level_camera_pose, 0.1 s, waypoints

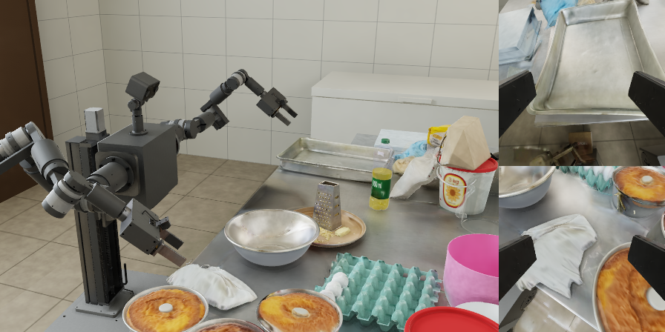R -178 646 1145, 73 67 11, 19 -5 -98, 86. L 190 613 2314, 75 62 -22, -39 15 -91, 86. Base. Head 0 26. Camera 806, 0 34 94, 100 0 0
R455661536573567511519495402086 L548653829575562478461515409086 B500500500 E500500

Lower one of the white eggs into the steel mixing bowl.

B514493503
